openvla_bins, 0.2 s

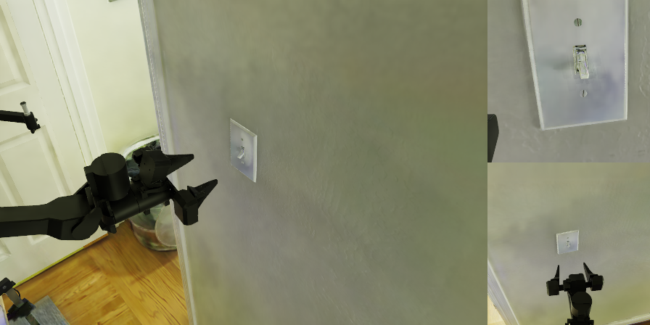R -88 17 842, 81 -36 46, 58 55 -59, 86. Camera 897, 0 -76 -66

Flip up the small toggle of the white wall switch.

137 128 128 133 132 121 255
